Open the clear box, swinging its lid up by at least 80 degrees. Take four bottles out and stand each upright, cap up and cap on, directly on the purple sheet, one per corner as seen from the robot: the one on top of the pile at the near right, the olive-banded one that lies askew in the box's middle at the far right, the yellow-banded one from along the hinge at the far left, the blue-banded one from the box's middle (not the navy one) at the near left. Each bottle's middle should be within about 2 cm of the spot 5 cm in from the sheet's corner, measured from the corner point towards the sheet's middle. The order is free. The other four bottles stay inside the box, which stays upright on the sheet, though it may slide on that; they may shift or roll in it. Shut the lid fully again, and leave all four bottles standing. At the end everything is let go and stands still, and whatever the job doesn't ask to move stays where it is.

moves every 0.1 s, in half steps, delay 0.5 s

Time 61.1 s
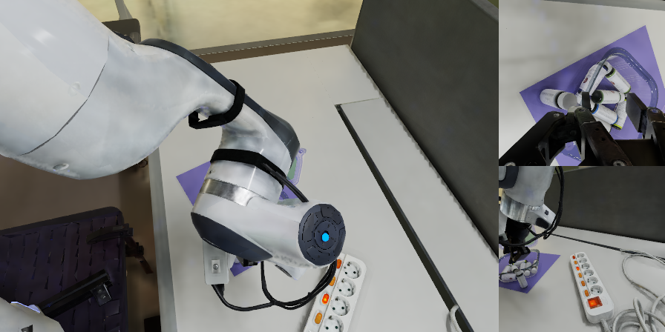C551 R490661343466583545488449585029e433519291

R498508520494448458500
R498506520495446460500
R498506520495446460500
R501504520495446460500
R501504520495446460500
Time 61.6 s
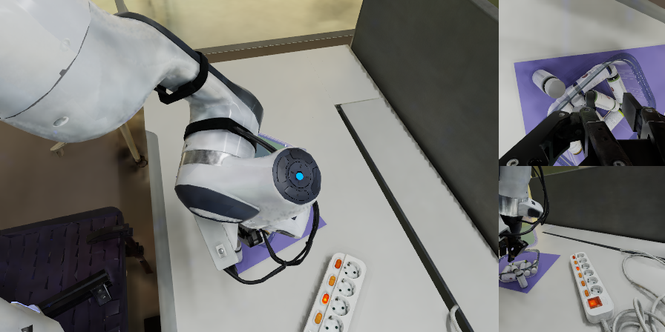C551 R489663348473591532454459579029e430518295

R501502523495446460500
R501502523495446460500
R499500524495446460500
R501500526493446461500
R501500526493446461500
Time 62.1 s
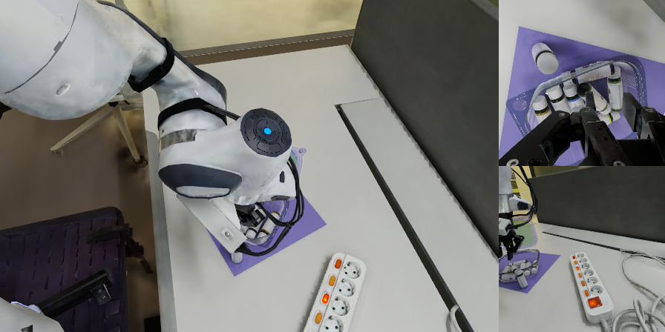C551 R488665354483596522426473562029e428518298

R502500527493446461500
R502502524493450464500
R504502523493458467500
R502502521495464473500
R502506521496468477500
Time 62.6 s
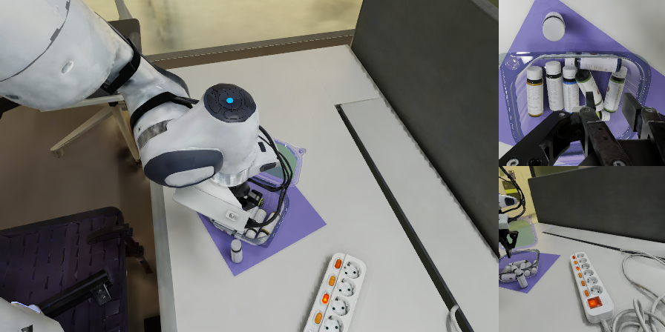C551 R488666359497599514407492537029e426518301

R502510521496470480500
R502514524496470483500
R501514526498474486500
R499512524501482492500
R504508523503488495500
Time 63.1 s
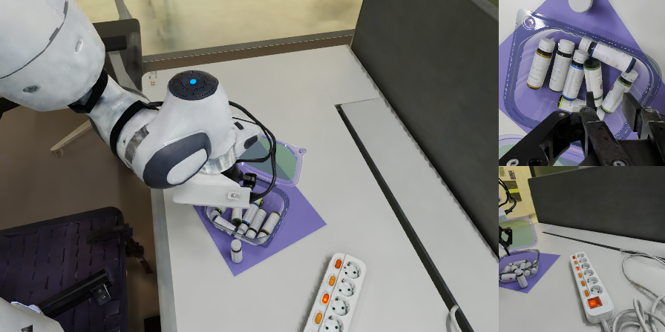C551 R488667362511599508401510511029e425518303

R505504522506492498500
R507502523506494498500
R505502522506494498500
R503504519506494498500
R500504513504496499500
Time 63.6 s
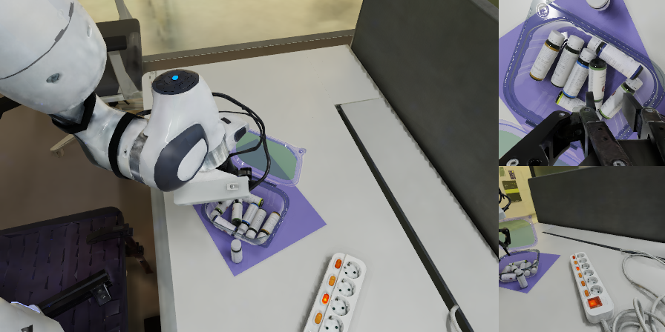C551 R487668362518598505402518499029e426519305

R501504507
hold
hold
hold
hold
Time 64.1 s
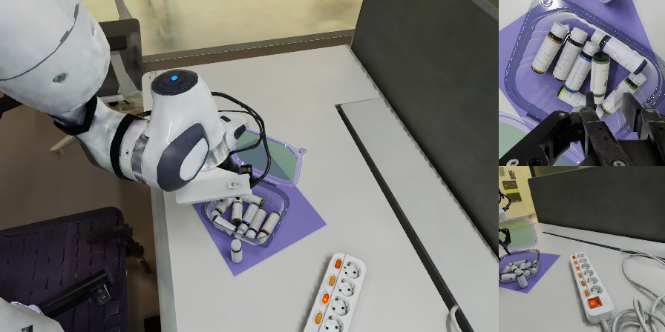C551 R488669365519598508402519497029e427519306

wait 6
R504528499
R510552499500502497500
R511568501
R507560505503506500500
R508558512501506502500
R510550515501506502500
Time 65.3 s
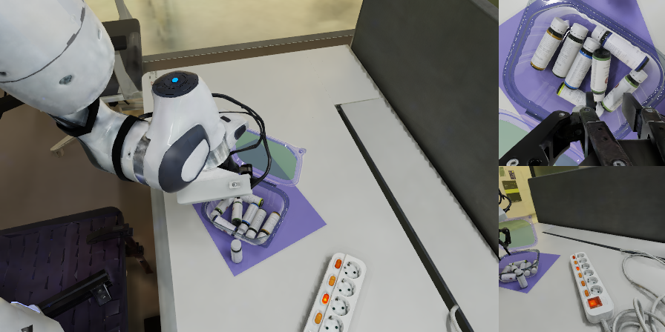C551 R488669365519598508402519496029e429520307

R510544515
R509540513
R509536511
R508532509
R508528509
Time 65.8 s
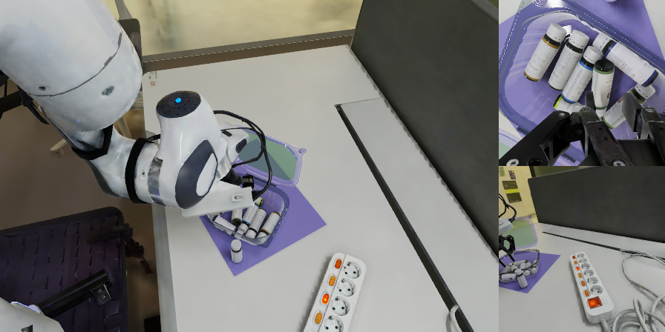C551 R490678364520598508402520496029e434524312

R508526509
R506526510
R505522509
R504516507
R502510506
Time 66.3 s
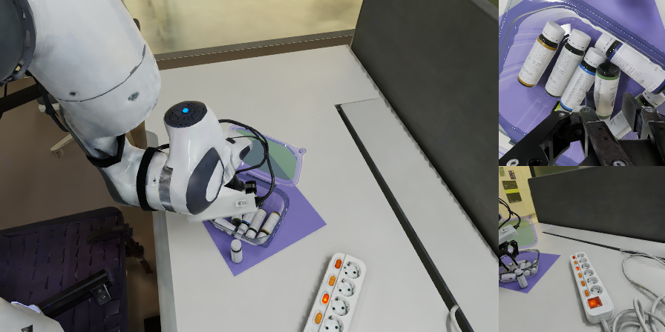C551 R491684365519598509402520496029e438528316

R502506506
R502504506
R501504504
R501506504
R500504503
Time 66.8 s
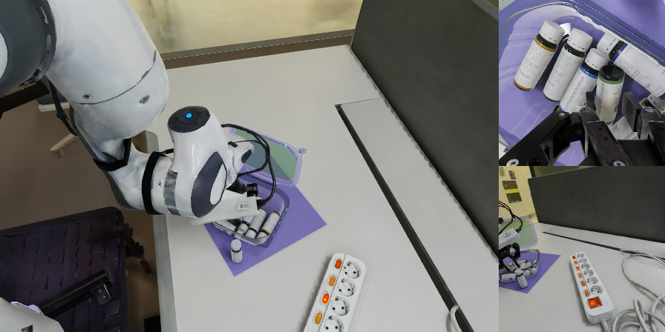C551 R491687365519598509402520496029e439530318

R500504503
hold
hold
hold
hold
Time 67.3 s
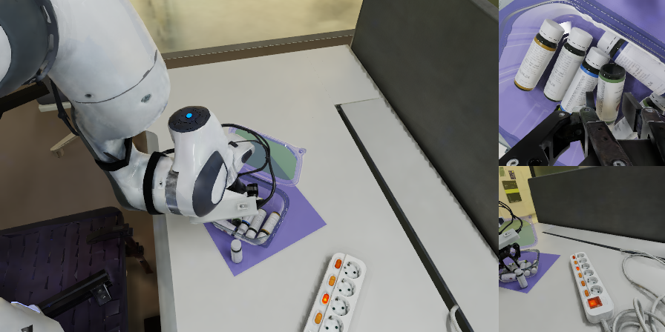C551 R492687366520598508402520498029e439531319

R499498498500500500470
R499498498500500500470
R499498498500500500473
R499498498500500500477
R499476498500500500477
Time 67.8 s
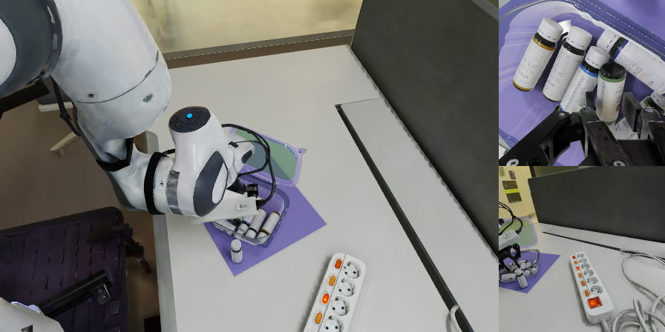C551 R492687366520598508402520498029e439531320

R499454498500500500477
R498416491
R498382479501498502490
R503382445
R506396411500496500490
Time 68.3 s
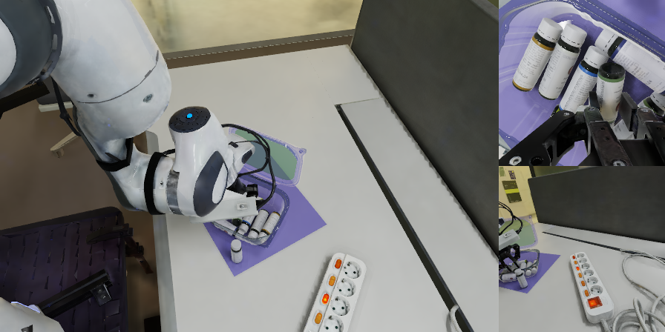C551 R492687366520598508402520498023e439530318

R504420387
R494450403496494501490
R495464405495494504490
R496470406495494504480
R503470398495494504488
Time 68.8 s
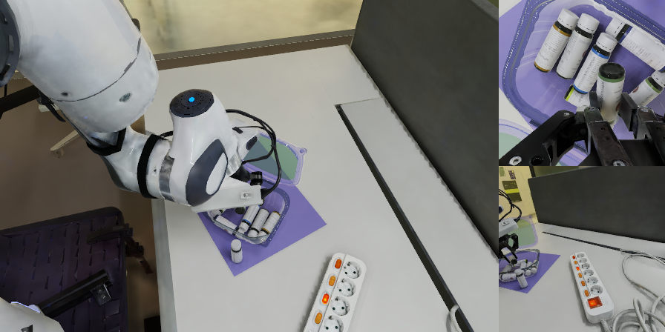C551 R495673366520597513402520500023e436524308

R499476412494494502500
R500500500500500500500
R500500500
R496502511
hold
